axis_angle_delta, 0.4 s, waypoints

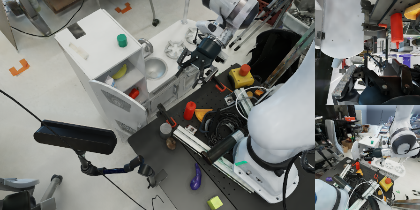R 330 51 512, -24 89 -39, -96 -27 -3, 67. Camera 20 368 1212, 37 -24 -90, -57 -82 -2

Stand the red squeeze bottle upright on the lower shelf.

position: -5.6 -1.1 -1.4; rotation: -0.74 0.03 0.67 6.4
